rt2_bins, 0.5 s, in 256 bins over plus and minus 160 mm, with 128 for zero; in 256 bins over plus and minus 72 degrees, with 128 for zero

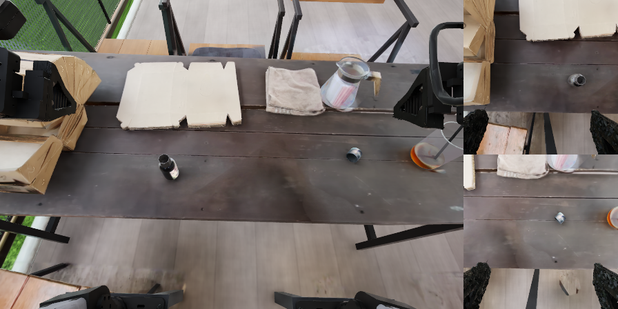R 276 -271 310, 48 1 -88, 0 -100 -2, 94. L 273 278 305, 45 1 -89, 0 -100 -1, 94. Camera 72 8 537, 49 -1 -87, 2 -100 2

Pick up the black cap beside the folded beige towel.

0 141 120 94 128 129 113 36 128 128 128 128 128 128 0
